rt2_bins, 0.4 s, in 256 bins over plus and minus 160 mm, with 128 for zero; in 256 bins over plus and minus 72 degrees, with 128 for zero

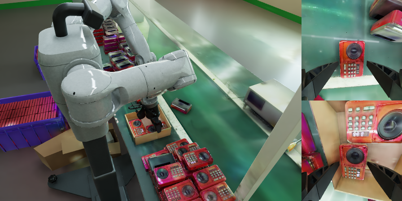R 300 31 45, 14 -16 -98, 4 99 -15, 78. L 330 313 48, -1 14 -99, -6 99 14, 89. Camera -1 -632 878, 28 69 -67, 93 -37 0

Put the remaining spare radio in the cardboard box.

0 128 128 170 128 128 128 37 127 130 114 128 128 128 115
